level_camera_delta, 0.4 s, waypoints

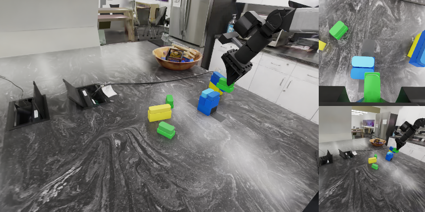R 301 291 595, -32 87 36, 75 0 67, 24. Camera 454, 3 58 82, 100 -5 0

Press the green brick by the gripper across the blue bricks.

R485507512498504498476
